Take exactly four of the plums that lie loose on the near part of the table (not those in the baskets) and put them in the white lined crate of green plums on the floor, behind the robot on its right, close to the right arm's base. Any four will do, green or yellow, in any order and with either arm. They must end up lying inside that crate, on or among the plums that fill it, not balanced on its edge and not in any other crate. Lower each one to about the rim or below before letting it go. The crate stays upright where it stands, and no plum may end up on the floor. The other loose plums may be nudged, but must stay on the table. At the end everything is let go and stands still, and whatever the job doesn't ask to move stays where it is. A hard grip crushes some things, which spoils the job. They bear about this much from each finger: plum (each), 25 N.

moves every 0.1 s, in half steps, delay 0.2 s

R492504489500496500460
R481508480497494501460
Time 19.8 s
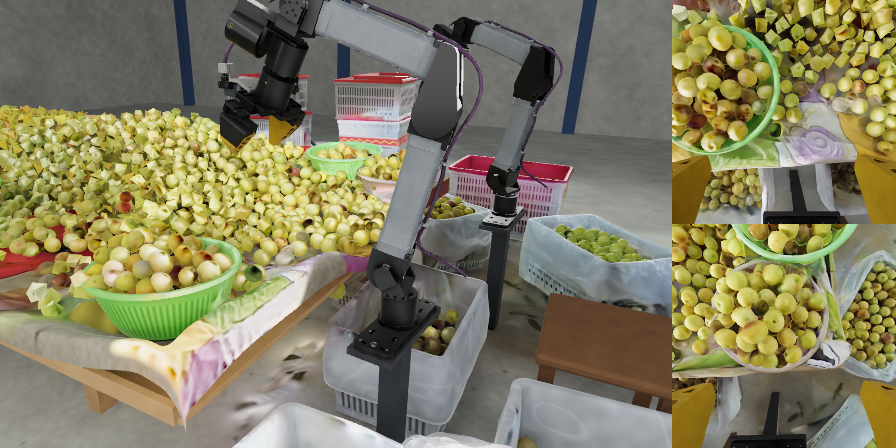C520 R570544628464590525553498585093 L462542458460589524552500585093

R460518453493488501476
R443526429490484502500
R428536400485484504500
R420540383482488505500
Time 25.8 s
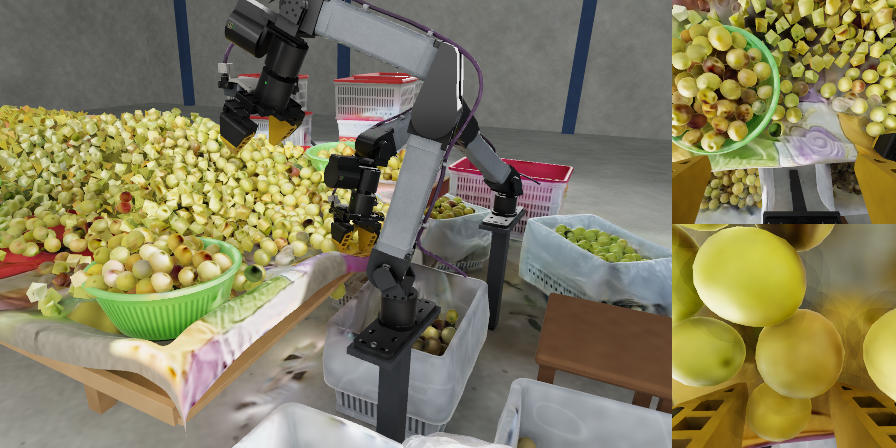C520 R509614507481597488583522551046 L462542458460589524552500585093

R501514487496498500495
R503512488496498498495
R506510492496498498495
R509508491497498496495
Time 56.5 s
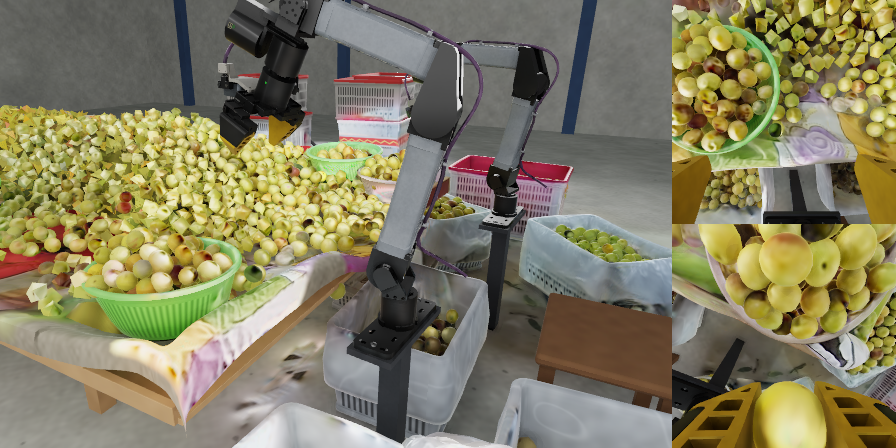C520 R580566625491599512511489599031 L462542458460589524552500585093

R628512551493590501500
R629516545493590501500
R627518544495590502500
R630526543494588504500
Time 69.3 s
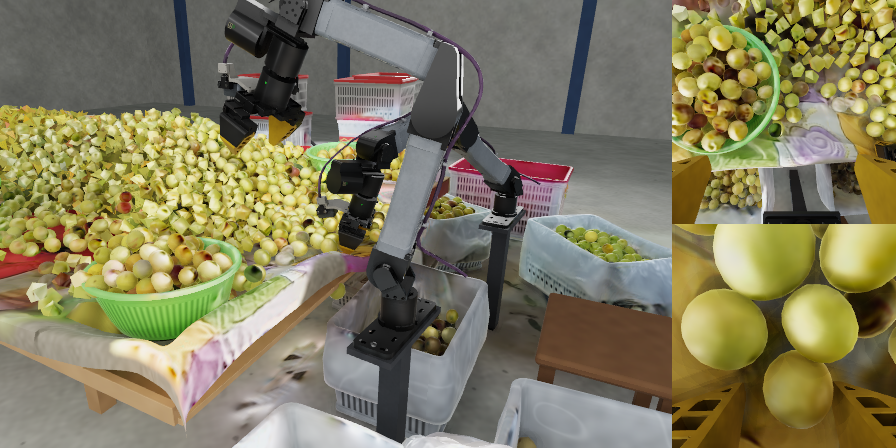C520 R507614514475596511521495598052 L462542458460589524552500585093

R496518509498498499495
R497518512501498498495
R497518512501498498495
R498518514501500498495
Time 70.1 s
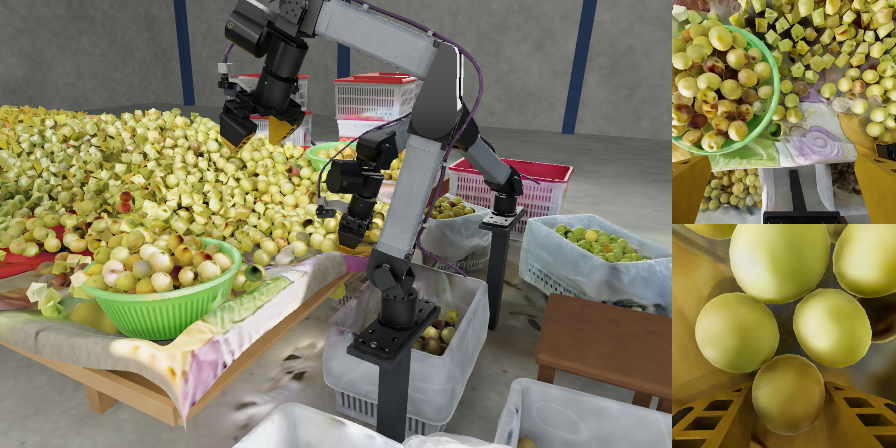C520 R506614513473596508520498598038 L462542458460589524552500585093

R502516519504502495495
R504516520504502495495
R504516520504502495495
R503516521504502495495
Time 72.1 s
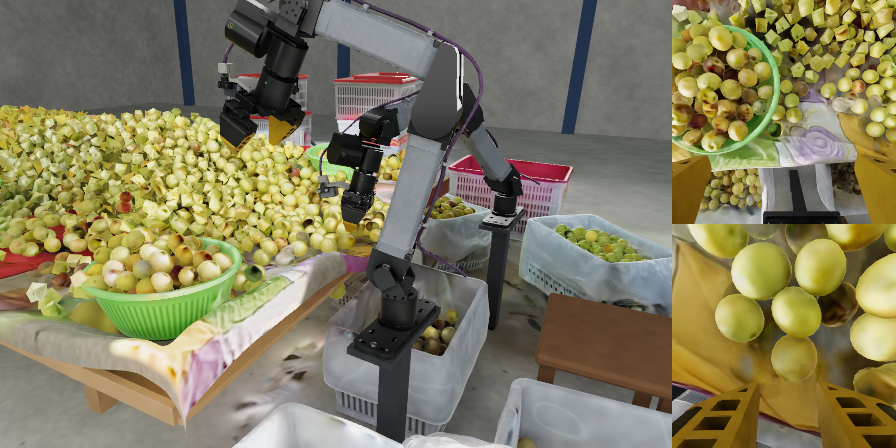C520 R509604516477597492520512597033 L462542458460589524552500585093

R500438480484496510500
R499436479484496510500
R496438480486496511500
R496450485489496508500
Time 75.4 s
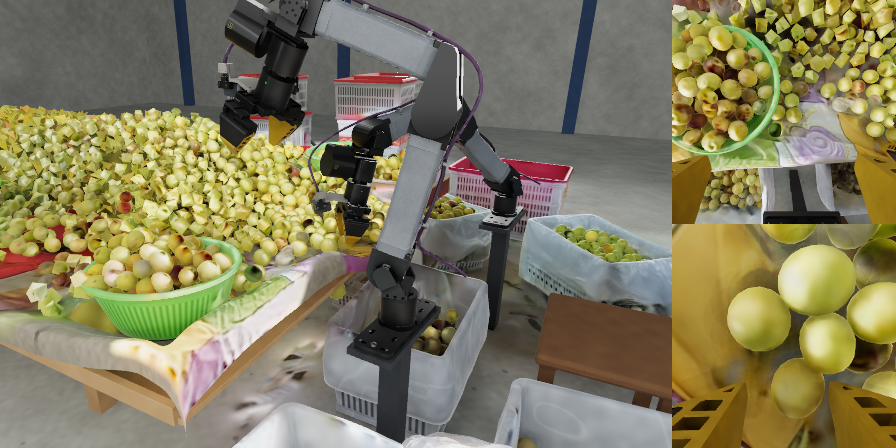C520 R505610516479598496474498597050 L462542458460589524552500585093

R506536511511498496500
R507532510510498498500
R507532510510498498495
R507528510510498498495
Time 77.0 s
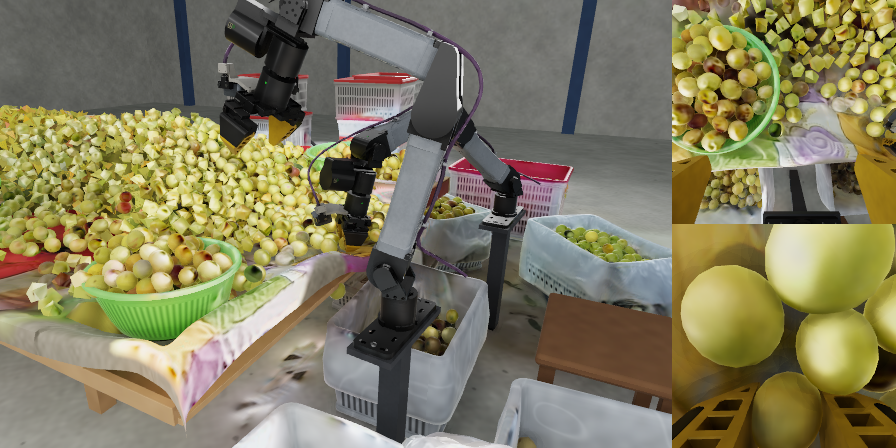C520 R506616517480598501472494596030 L462542458460589524552500585093

R501496498498500499495
R501496498498500499495
R500496496498500499508
R501496498
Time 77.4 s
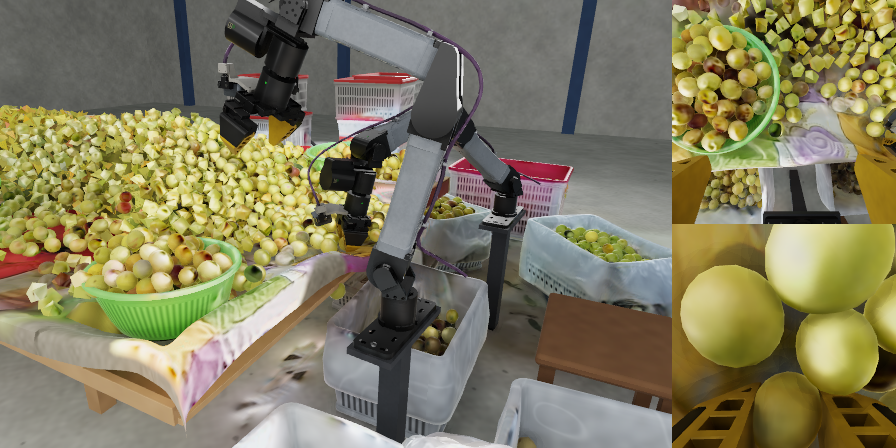C520 R506616517480598501472494596029 L462542458460589524552500585093

R502490496
R505484498
R507466499
R510450498
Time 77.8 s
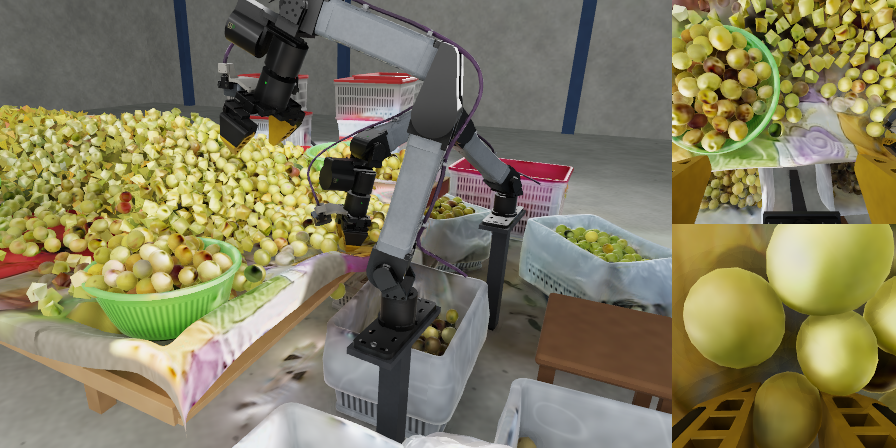C520 R506615517480598501472494596030 L462542458460589524552500585093

R510422498489498504500
R512402499481498509500
R512388499474498512500
R504370500470498517500
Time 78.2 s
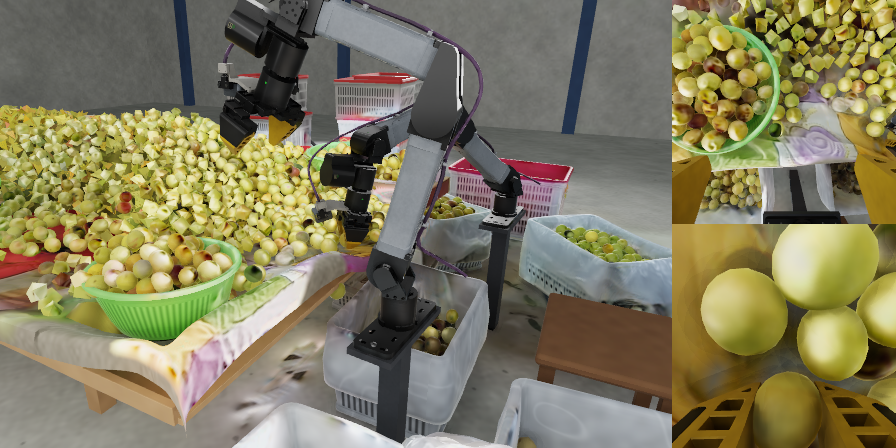C520 R507613517481598500472494596030 L462542458460589524552500585093

R495382496472498518500
R491406500477498516500
R491438505484500510500
R492456507488500507500
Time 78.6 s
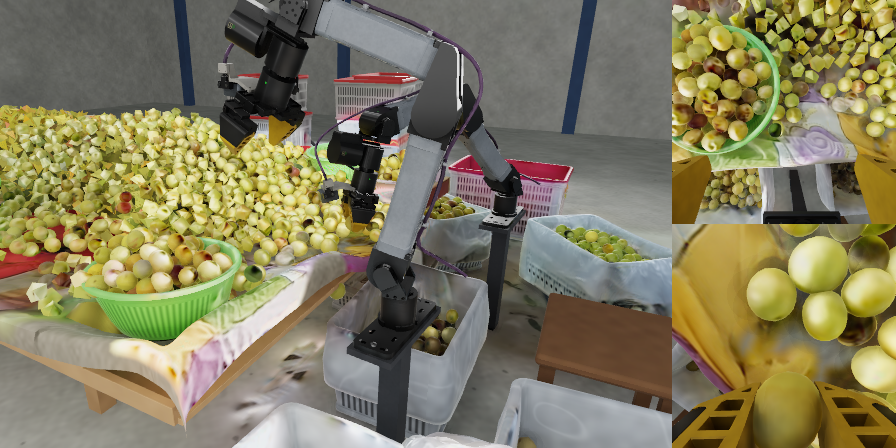C520 R509600516477597491470502595030 L462542458460589524552500585093

R492458507489500508500
R492458507491500509500
R492458507491502509500
R492458507491502509500
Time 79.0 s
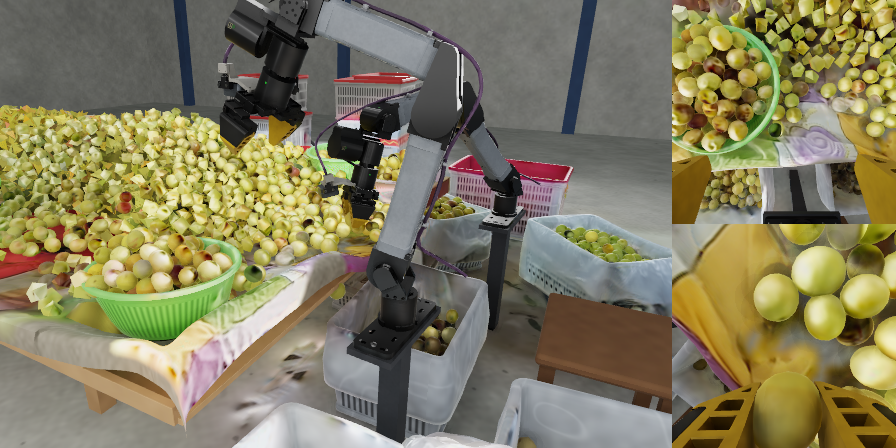C520 R509600515478597490470503595030 L462542458460589524552500585093

R490458507491502509500
R490462502491500509500
R492476498495500506500
R497496496
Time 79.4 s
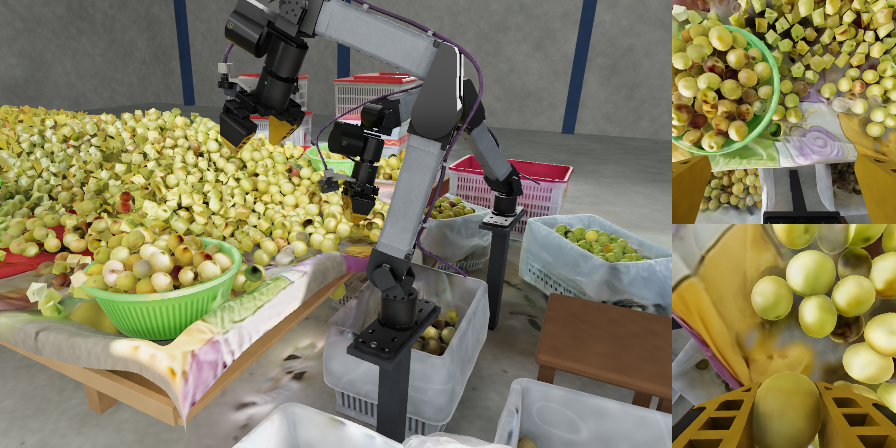C520 R508595517475596487471505596030 L462542458460589524552500585093

R500508496
R502510496
R501510498
R501510498
R501510498
R501510498
R501510498
R500508500
R500508500
R500508500
R500508500
R500508500
R500508500
R500508500
R500508500
R500504500
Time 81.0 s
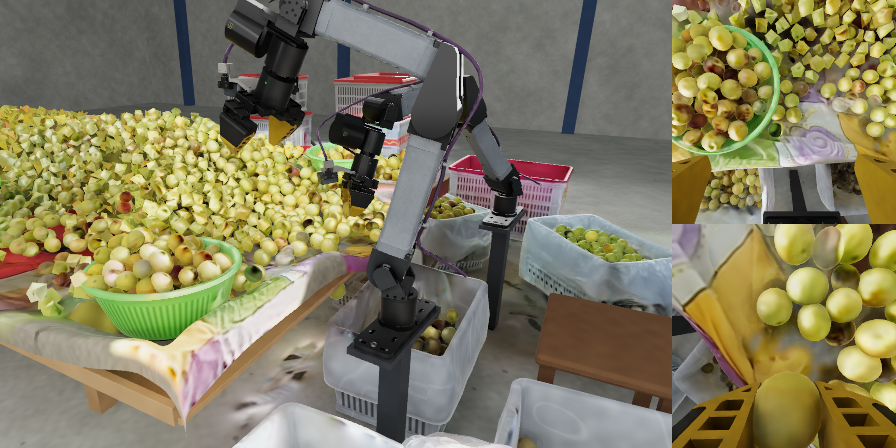C520 R508594517474595486471506595030 L462542458460589524552500585093

hold
hold
hold
R503484508
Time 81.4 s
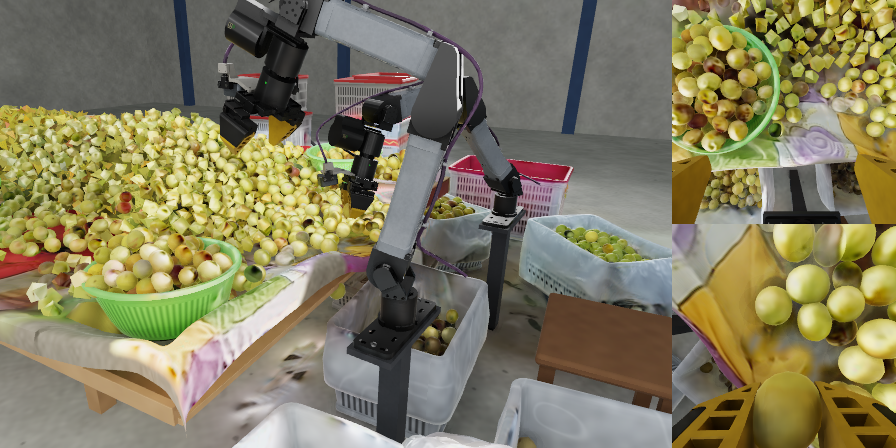C520 R508595517474596486471506595030 L462542458460589524552500585093

R508470517
R519448549502504501500
R532426579502508501500
R547404626502514501500
R554382653501518503500
R563384667502520505500
R573400664504520502500
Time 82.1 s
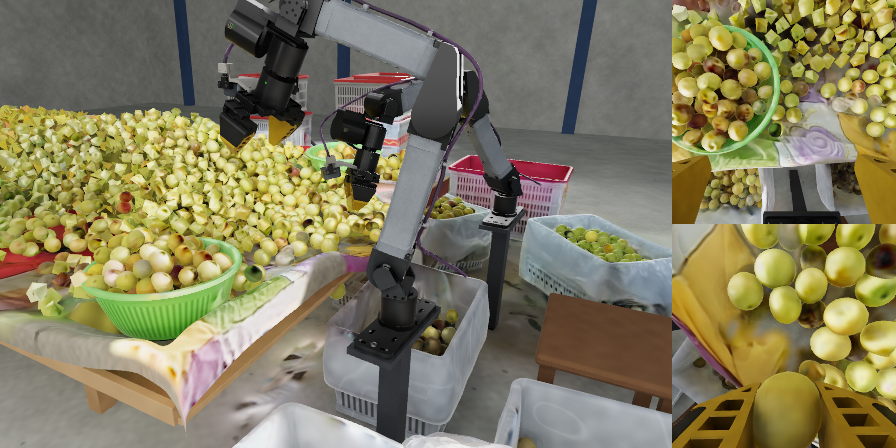C520 R511588531475596490478505597030 L462542458460589524552500585093

R588424661505522498500
R594438657506522496500
R606446656505524494500
R609446655506526496500
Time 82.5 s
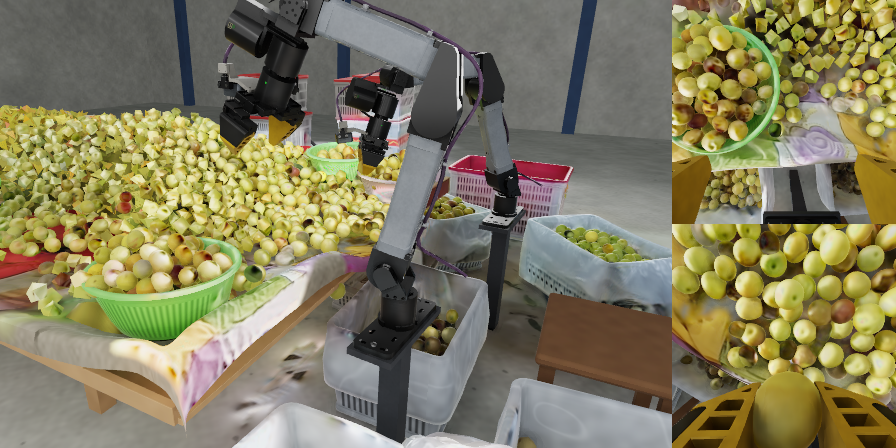C520 R520576558472596495493504600030 L462542458460589524552500585093

R618454648505528494500
R625460643505528494500
R634470633506532492500
R643476629504534491500
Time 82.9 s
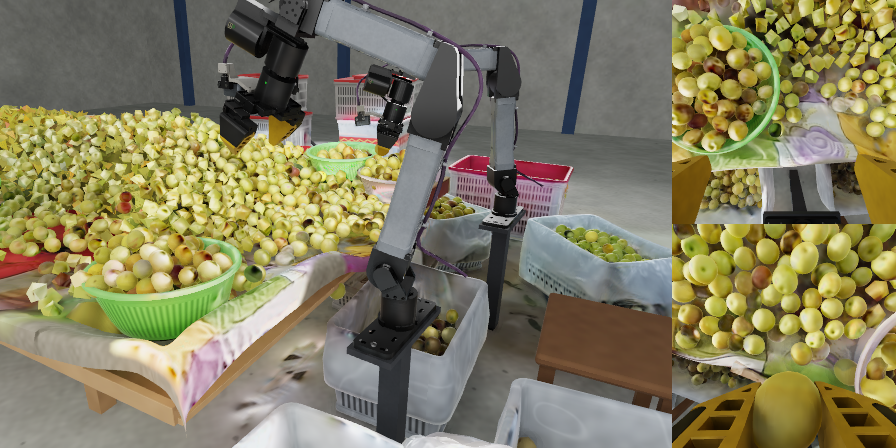C520 R534569584472596502513501599030 L462542458460589524552500585093

R650482619502538490500
R653486611502542490500
R658492601501546489500
R663496591501548489500
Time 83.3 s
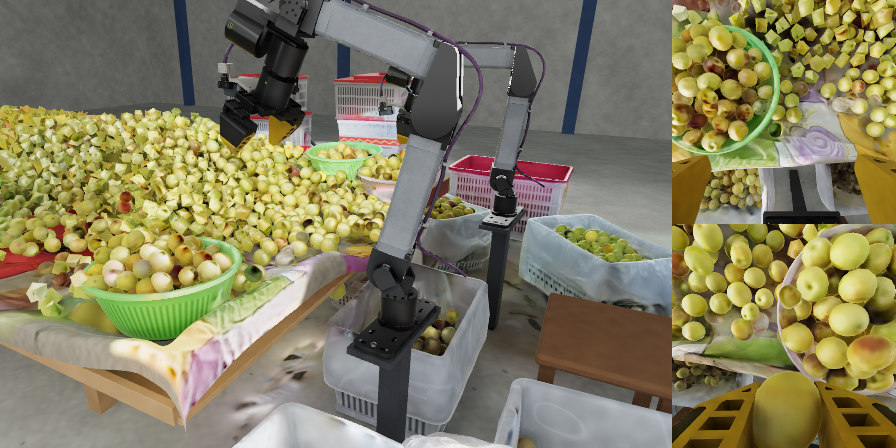C520 R554566608476597511538499592030 L462542458460589524552500585093

R667500582498552490500
R667504572498554490500
R668508561495556491500
R665510553495558491500
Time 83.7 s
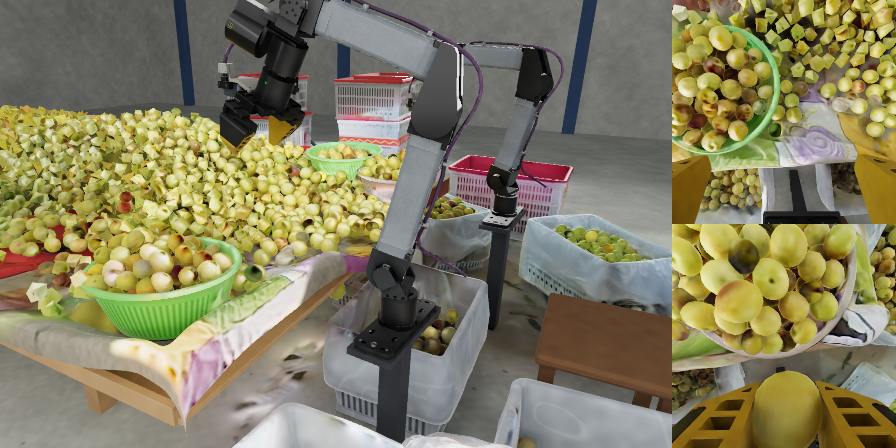C520 R579566627485597518568497574030 L462542458460589524552500585093

R665514544494558493500
R663518539494558493500
R662524532494554495500
R658530530491552496500
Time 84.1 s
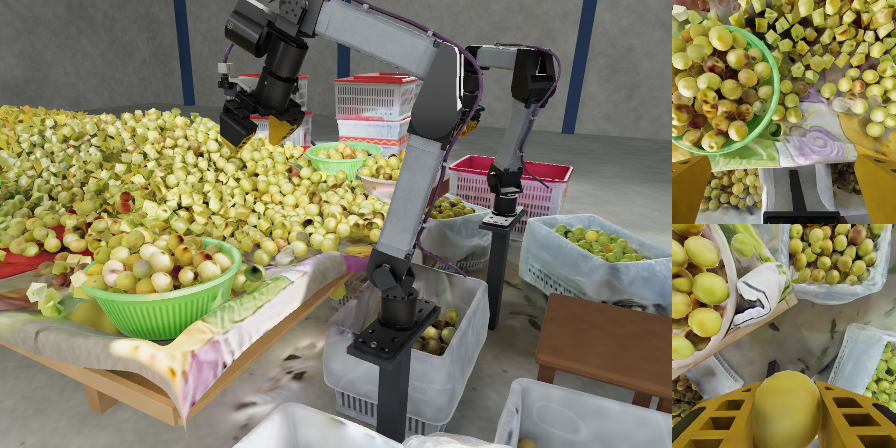C520 R607568639496598520591495542030 L462542458460589524552500585093

R657540527491548496500
R655542528495546497500
R657540523497542496500
R659540519499540497500
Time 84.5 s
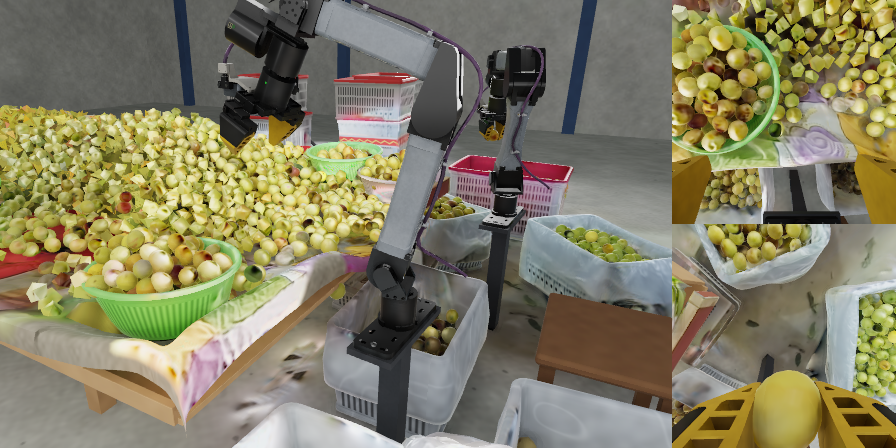C520 R634573644504599514599495509030 L462542458460589524552500585093

R660540511501536498500
R662538507502532496500
R662538498504530495500
R658542492504528495500
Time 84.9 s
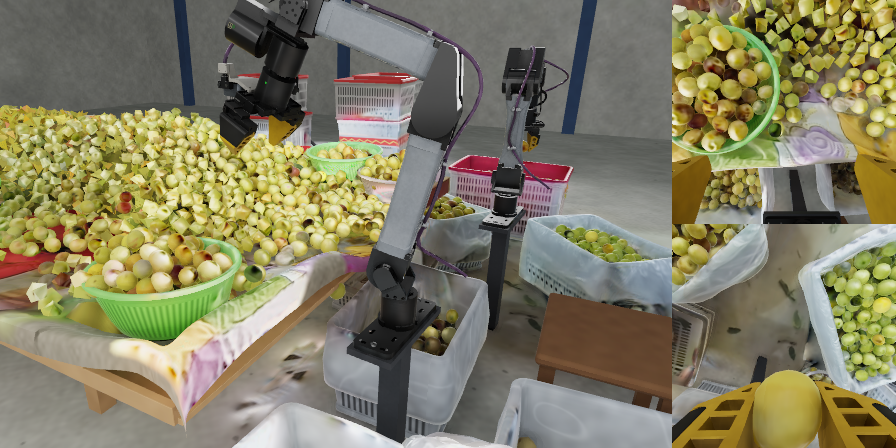C520 R661583644506600507598496482030 L462542458460589524552500585093

R655550480504524495500
R653554474503522495500
R648564467503520495500
R645570464502520496500
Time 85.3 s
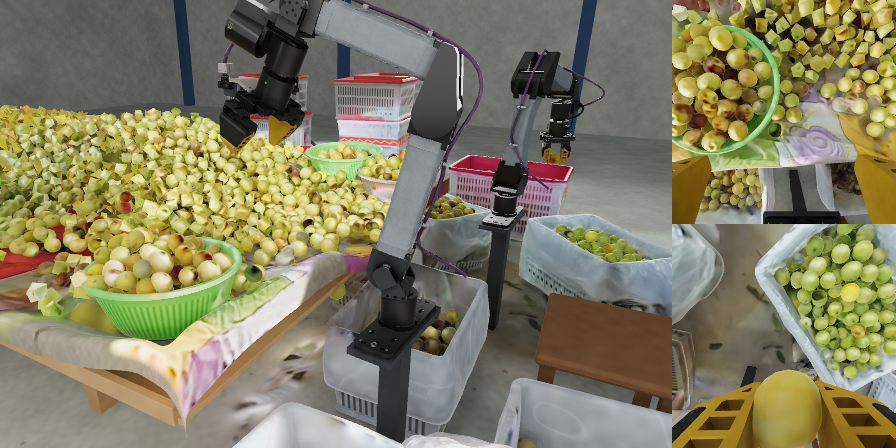C520 R687594640506600504593495464030 L462542458460589524552500585093

R636582460502516496500
R632590458502514496500
R620604461502510496500
R614612463503508495500
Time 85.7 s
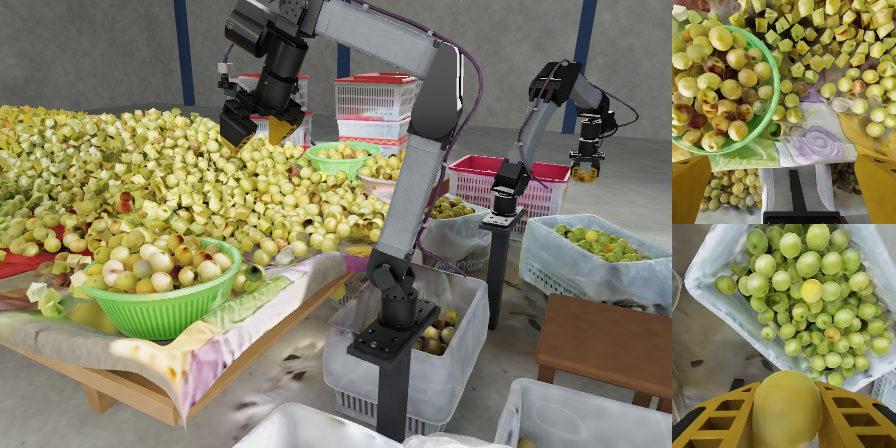C520 R709609632506600502587496451029 L462542458460589524552500585093

R598624471503506495500
R589628475503504495500
R571622485
R559614492503498495500
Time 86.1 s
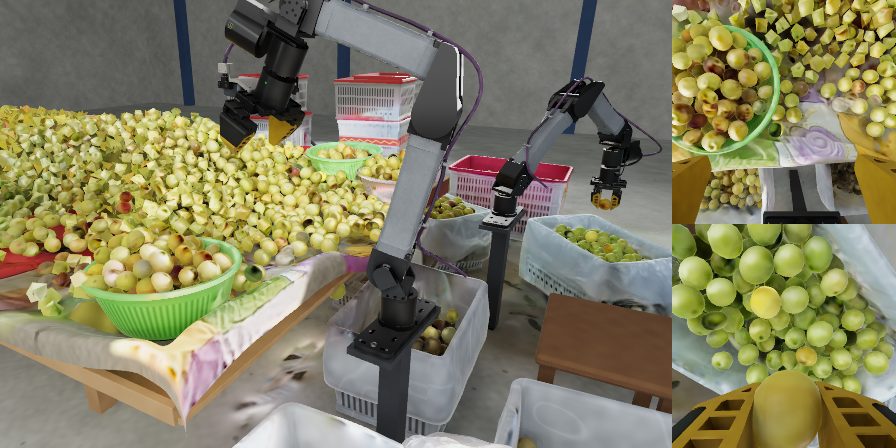C520 R724632625505600500584496446029 L462542458460589524552500585093

R541592497503496495500
R535576501503498493500
R524552500503498493500
R520536500503498495500
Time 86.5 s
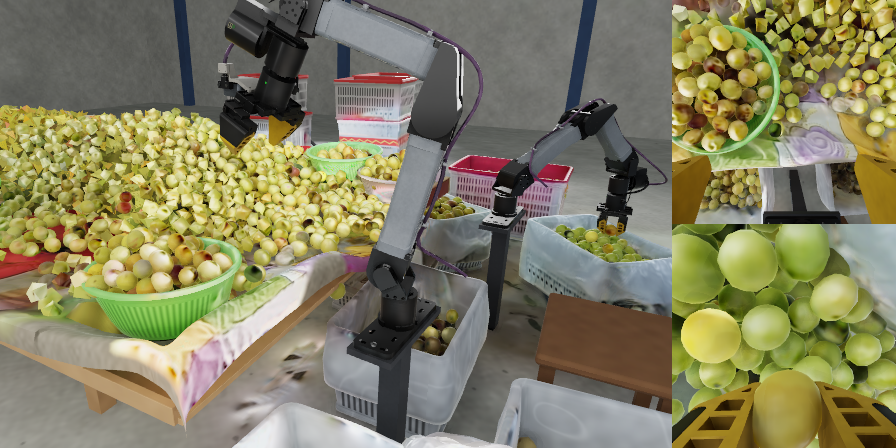C520 R729649624505600500584496446029 L462542458460589524552500585093

R518516500
R514504498
R510500498
R510498498
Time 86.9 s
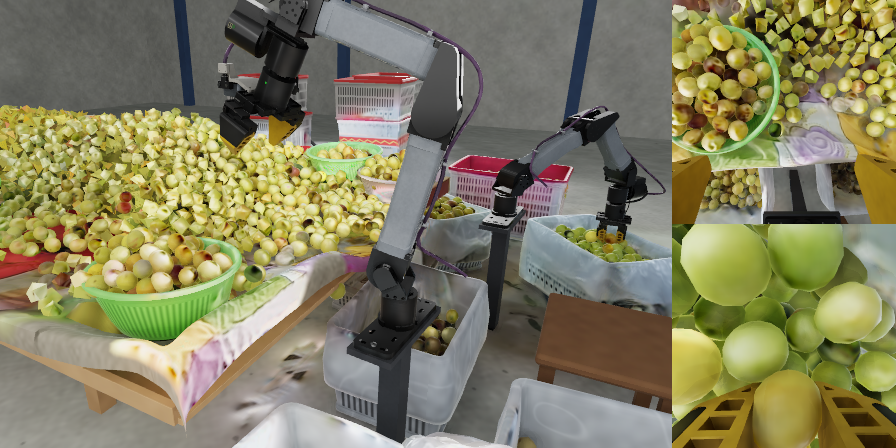C520 R730656624506600501584495446029 L462542458460589524552500585093

R510498498
R508500497
R508500497
R505500498
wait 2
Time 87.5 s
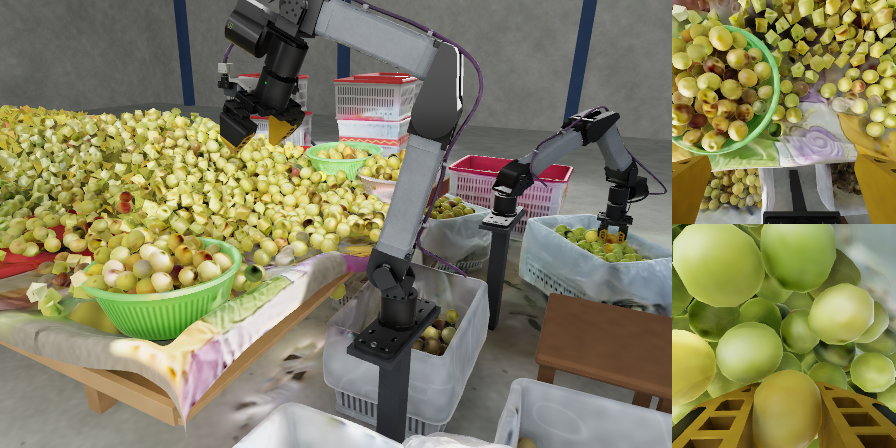C520 R731655624506600501584495446029 L462542458460589524552500585093

hold
hold
hold
R499500502500500500524
R497500501500500500524
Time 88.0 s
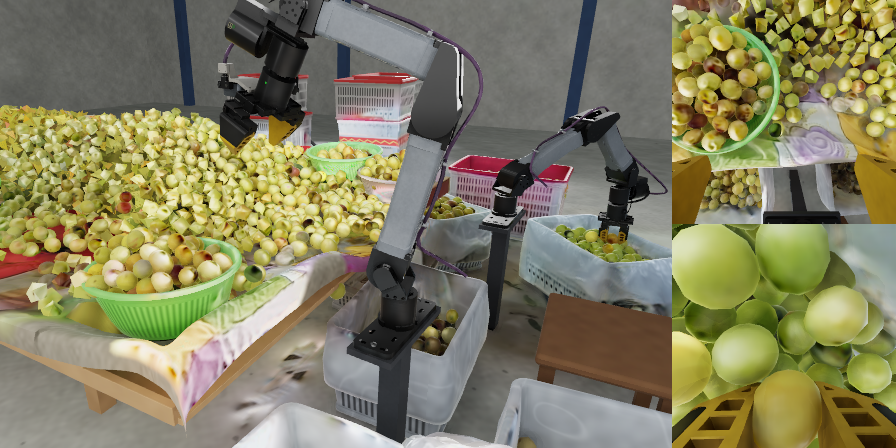C520 R732655624507600501584495447029 L462542458460589524552500585093

R496500505501500503514
R490502507
R490502507
R492502507
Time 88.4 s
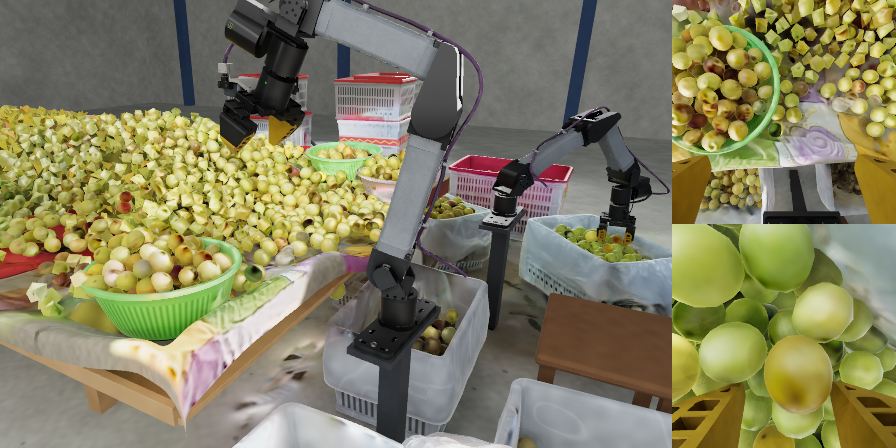C520 R733655622508600501584494446053 L462542458460589524552500585093

R492482507
R492466507
R482424509
R473382510
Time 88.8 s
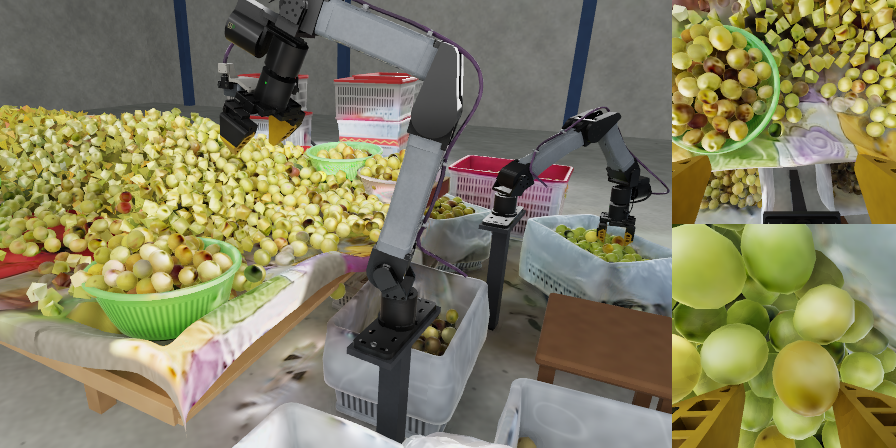C520 R733655623508600501584494446053 L462542458460589524552500585093

R454332518503502499500
R440296520504504497500
R417294525504508497500
R400310526503510499500
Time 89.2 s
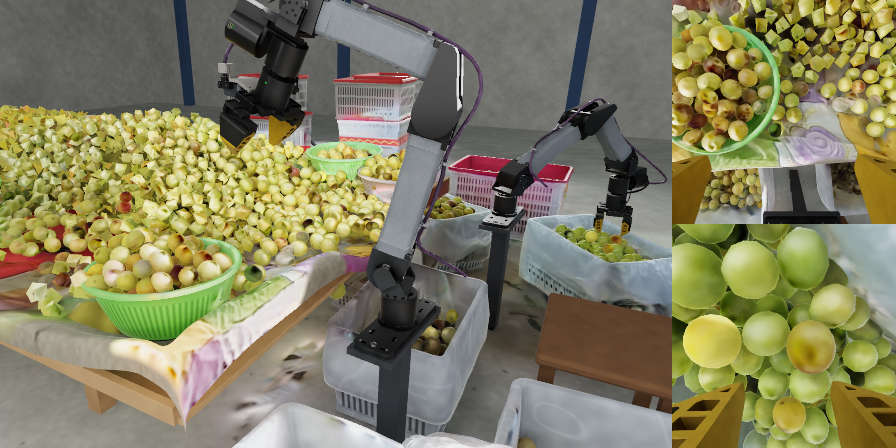C520 R728639627508600503585495448053 L462542458460589524552500585093

R374338525500510504500
R361356523498510508500
R349368525498508508500
R344374522499508506500
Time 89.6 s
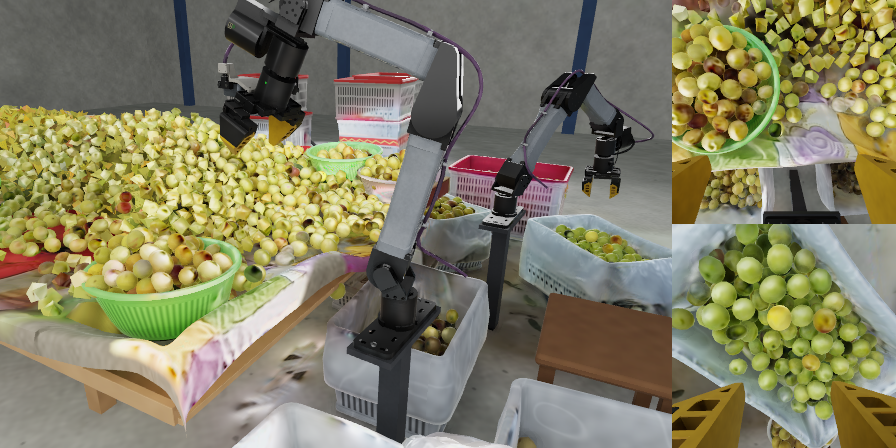C520 R715612636511599507585494448053 L462542458460589524552500585093

R335384518499506506500
R330394513499506506500
R328408504501504507500
R325418496501504507500
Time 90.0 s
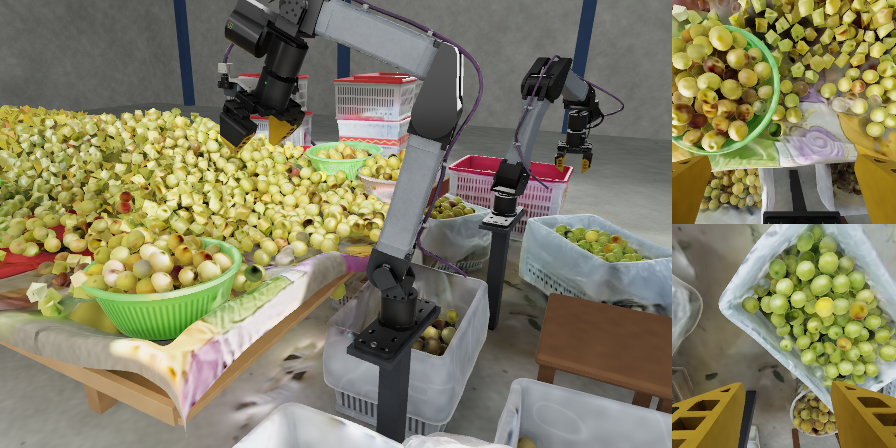C520 R691594646511599510588495452053 L462542458460589524552500585093

R322426483501502507500
R323430477502500505500
R323436464501496507500
R324442455499496506500
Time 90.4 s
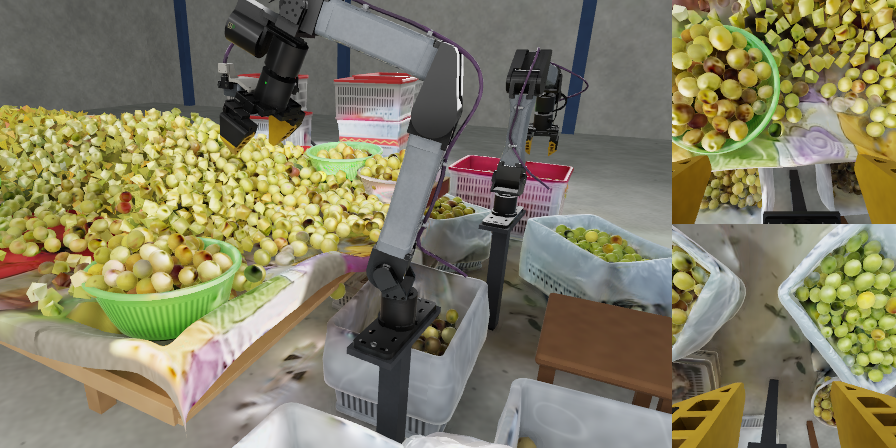C520 R663582651508599515591499459053 L462542458460589524552500585093

R328450442498492508500
R332456430498490508500
R339462418498488508500
R345466412498484508500
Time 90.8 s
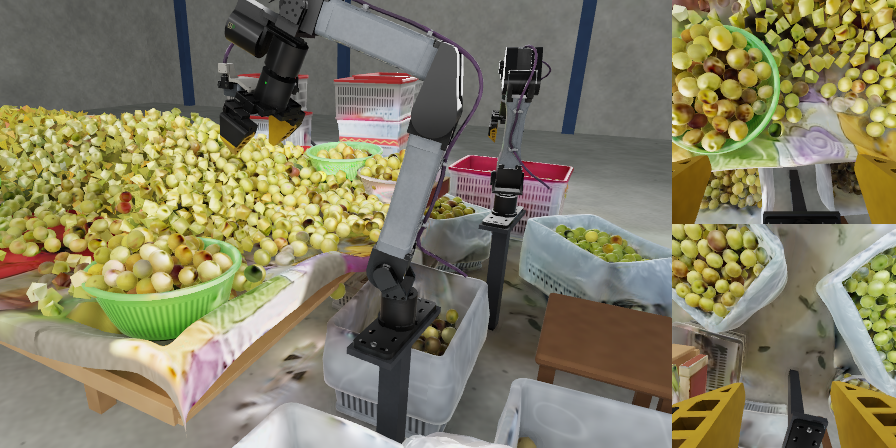C520 R633574650502598519596503473053 L462542458460589524552500585093

R350472406497480507500
R356478402497478507500
R365482397494476508500
R373484399497476507500
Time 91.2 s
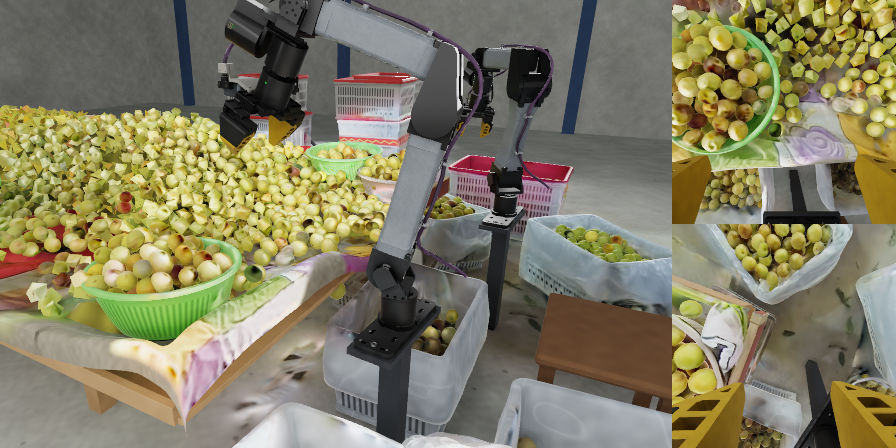C520 R602568639492598520600509496053 L462542458460589524552500585093

R376484396496478509500
R378482397498478510500
R379482399498482510500
R378486401498484510500
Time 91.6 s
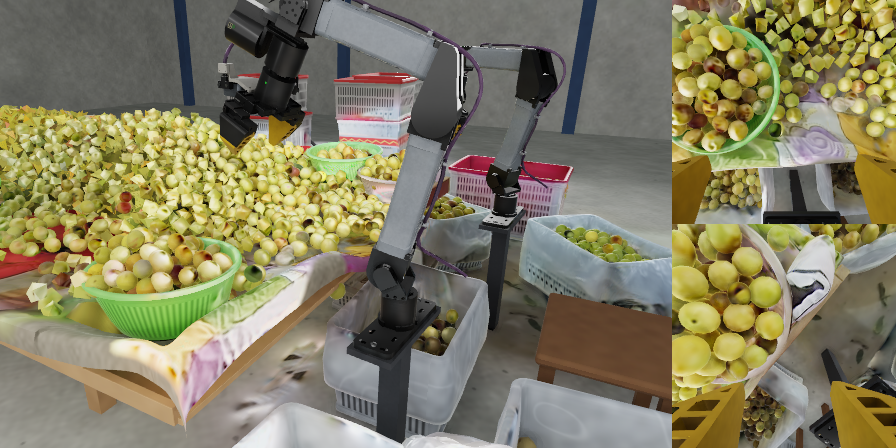C520 R576567622483598513597514520053 L462542458460589524552500585093

R381492400495488511500
R381492400495492511500
R380492398496496514500
R379492390495498515500
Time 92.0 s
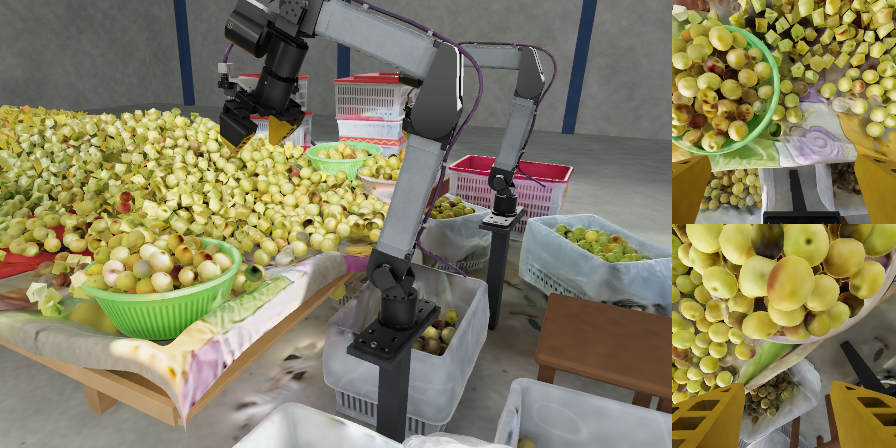C520 R556567603480598505591517538053 L462542458460589524552500585093

R387498383493502514500
R392500381491504514500
R397504377491506514500
R401506372490506511500
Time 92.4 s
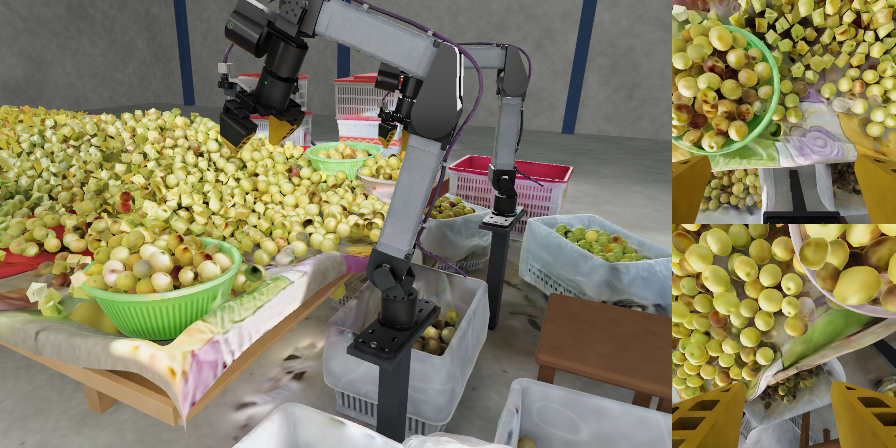C520 R536569581477597498586521546053 L462542458460589524552500585093

R408510366490506511500
R412514362490506511500
R423522362489508508500
R427526360489508508500
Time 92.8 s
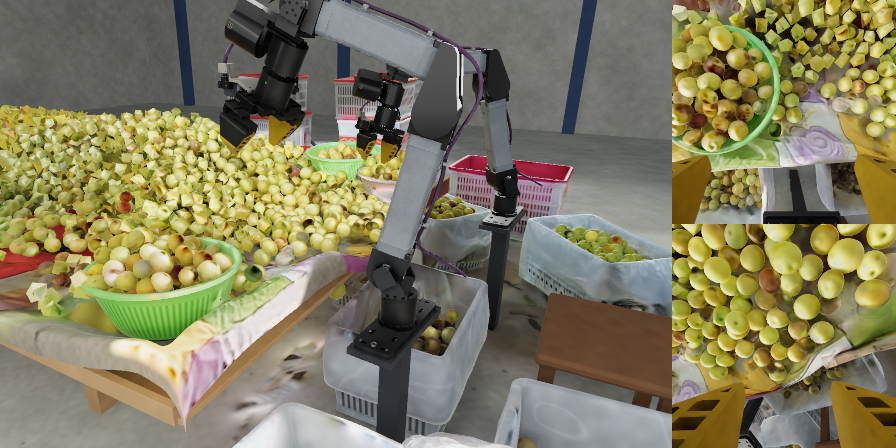C520 R521573556475597491583526549053 L462542458460589524552500585093

R431534360490510507500
R435542359490508507500
R440556373491510505500
R447566387493510506500
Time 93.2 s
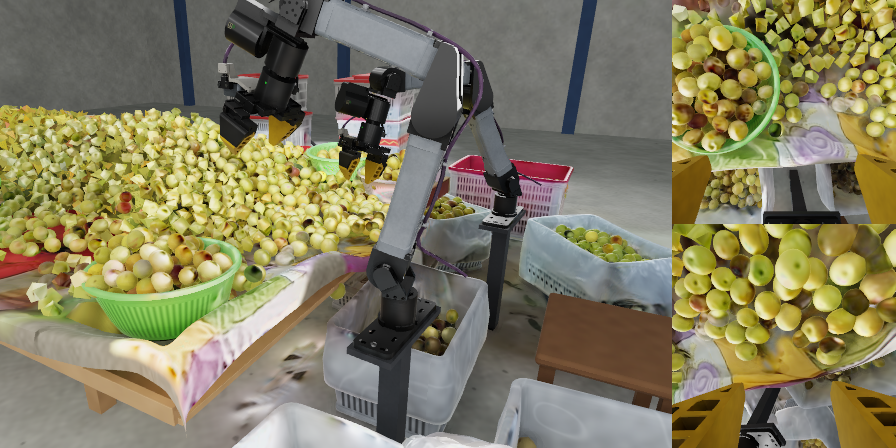C520 R510581529475596485581529550053 L462542458460589524552500585093

R452568418494512504500
R456566442496512505500
R461546471497512505500
R467532487498510508500
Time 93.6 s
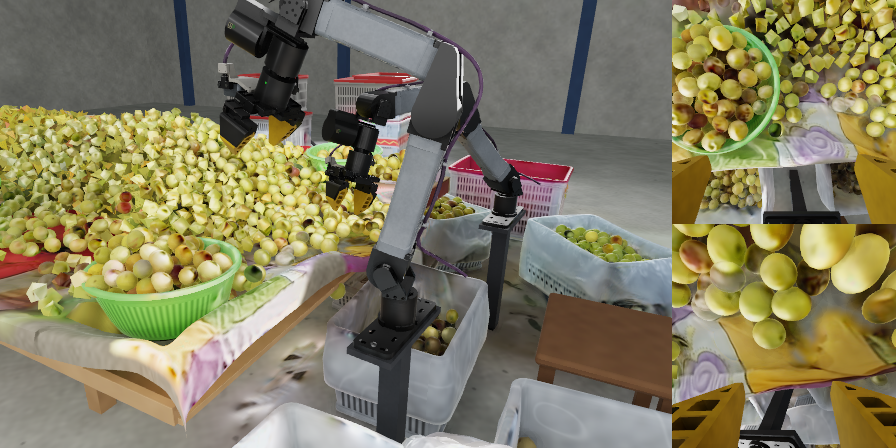C520 R504595512476596483582529549053 L462542458460589524552500585093

R474508499498510508500
R481496502498508508500
R487496505501508507500
R490496507502506505500
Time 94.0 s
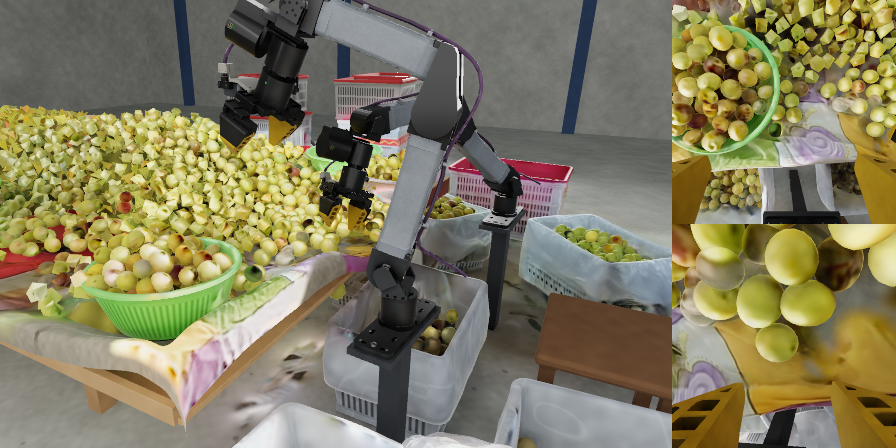C520 R501599509475595482582531547053 L462542458460589524552500585093

R491498509503506504500
R493498510503506504500
R494498508503506504500
R494498508
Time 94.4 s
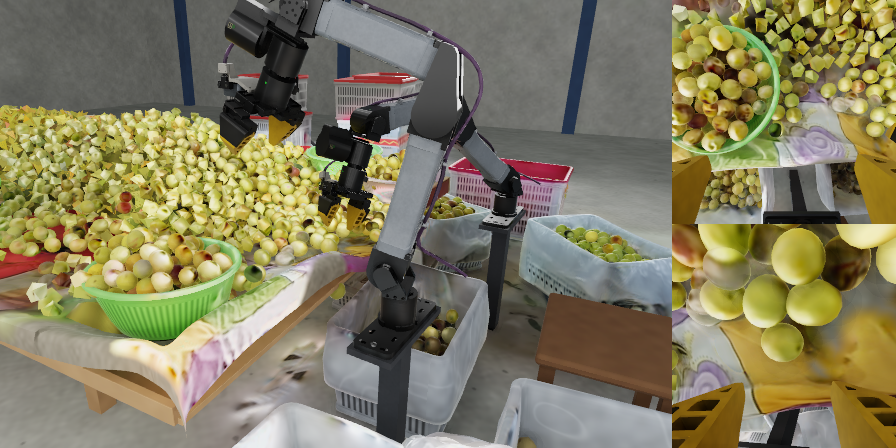C520 R501599509474595481583532546053 L462542458460589524552500585093

R498500510
R498500510
R498498508
R497494505
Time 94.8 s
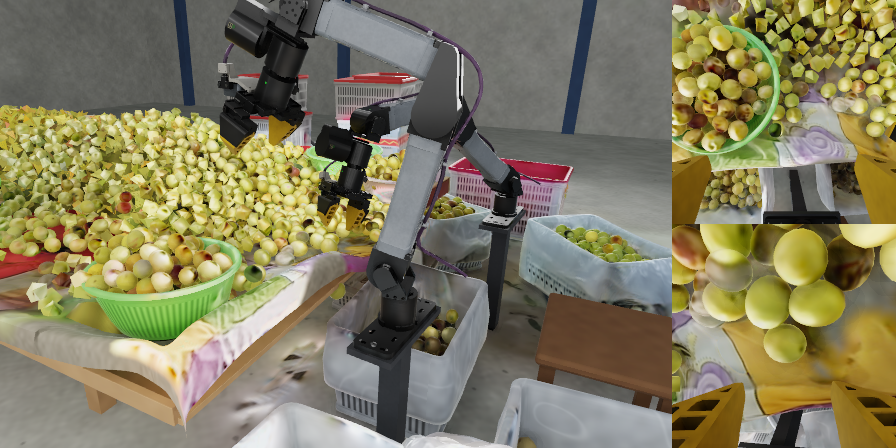C520 R501600509473595482583532545053 L462542458460589524552500585093

R498494504
R499494502
R501494503
R502494501
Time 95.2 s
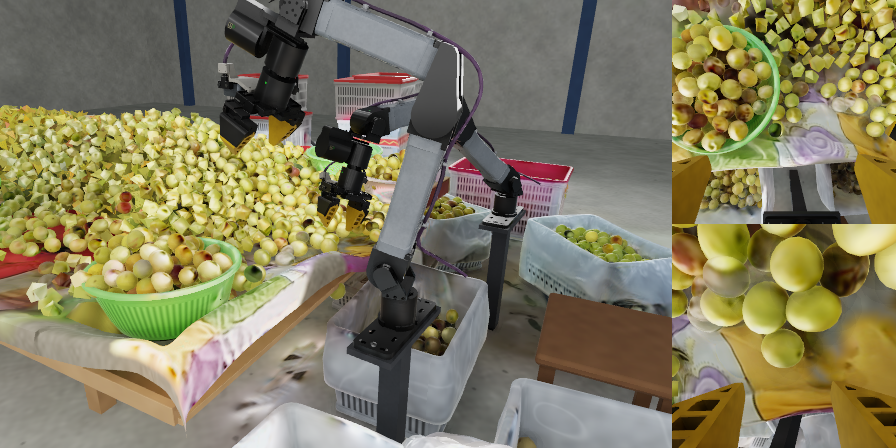C520 R500600510473595483583532545053 L462542458460589524552500585093

R500494500
R500492500
R500492500
R500492500
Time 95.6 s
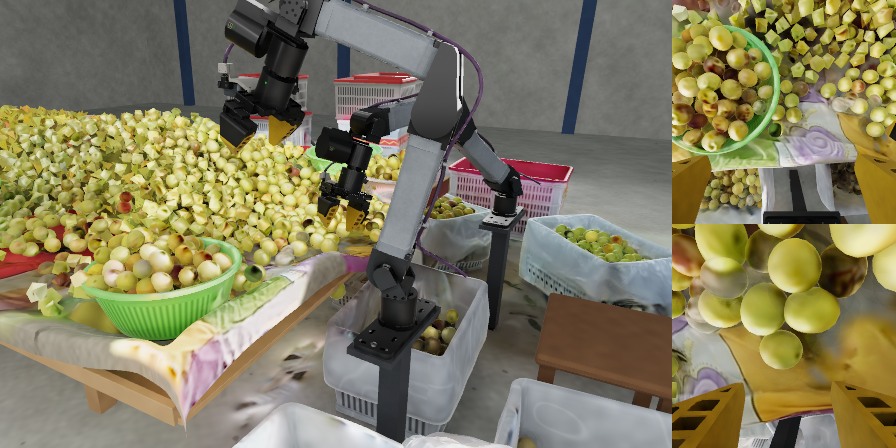C520 R500600510473595483583532545053 L462542458460589524552500585093

R500492500
R500492500
R500492500
R500492500
R500492500
R496498498
R495504497
R488520492
R483536490
R478552485
R476570485
R476584485
R478592485503498495500
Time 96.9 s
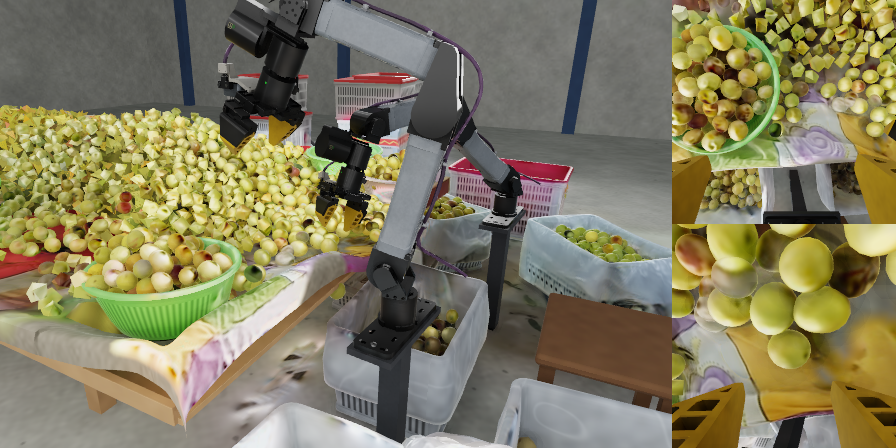C520 R498600509470594482582535545053 L462542458460589524552500585093

R481584489
R482570487
R483556490
R485552491
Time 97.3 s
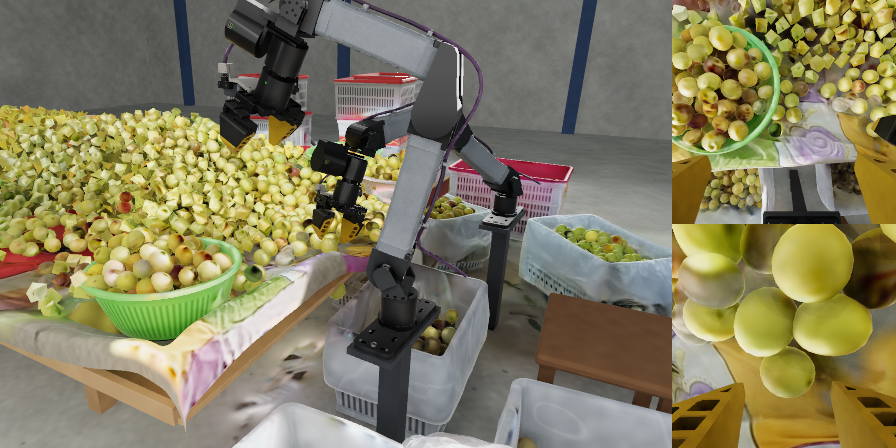C520 R497608508472594482583533545053 L462542458460589524552500585093

R490550493
R492548494
R494546495502500496495
R494546495503500495495
